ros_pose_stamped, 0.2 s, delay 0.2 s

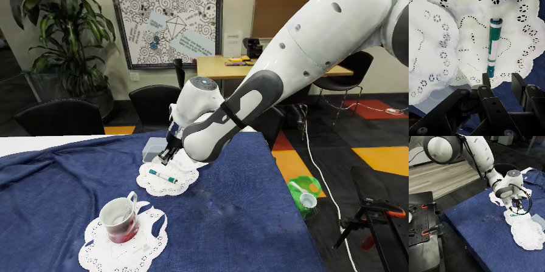R 813 -117 113, 44 -8 -90, 16 99 0, 32. Camera 502 352 579, 28 -78 -56, -94 -33 -2
pose: {position: {x: 0.8128, y: -0.1174, z: 0.1129}, orientation: {x: 0.079, y: 0.970, z: -0.020, w: 0.228}}
gripper: {position: 0.0322}

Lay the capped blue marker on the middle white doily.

pose: {position: {x: 0.8111, y: -0.1169, z: 0.1088}, orientation: {x: 0.078, y: 0.971, z: -0.019, w: 0.226}}
gripper: {position: 0.0325}
